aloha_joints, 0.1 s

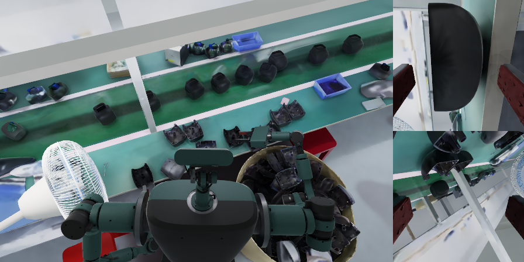R joints 148 -79 76 83 77 -80 -26, 448 -206 189, 16 91 -39, -80 35 49, 70. L joints -65 -84 142 -84 132 84 -36, 197 290 35, 97 26 -6, -5 -3 -100, 62. Camera -103 18 1305, 46 0 -89, 2 -100 0
[-1.143, -1.465, 2.476, -1.469, 2.295, 1.465, -0.629, 0.72, 2.577, -1.384, 1.329, 1.453, 1.349, -1.399, -0.446, 0.81]

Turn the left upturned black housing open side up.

[-1.111, -1.455, 2.493, -1.512, 2.307, 1.466, -0.603, 0.72, 2.577, -1.384, 1.329, 1.453, 1.349, -1.399, -0.446, 0.81]
